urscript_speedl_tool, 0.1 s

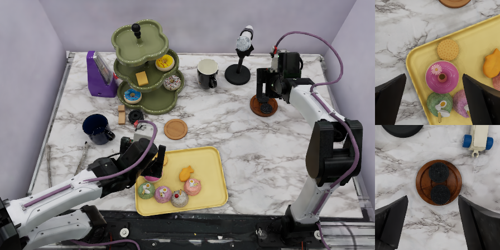R 297 832 639, -3 72 70, 100 0 5, 74. L -130 855 377, 17 68 72, 97 0 -23, 84. Camera 955, 0 86 51, 100 0 0

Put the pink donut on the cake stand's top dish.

speedl(in_tool([-0.002, 0.001, 0.002, 0.00, 0.00, 0.00]), a=5) # right
rq_move(33) # right
speedl(in_tool([-0.024, 0.014, 0.007, 0.00, 0.00, 0.00]), a=5) # left
rq_move(3) # left
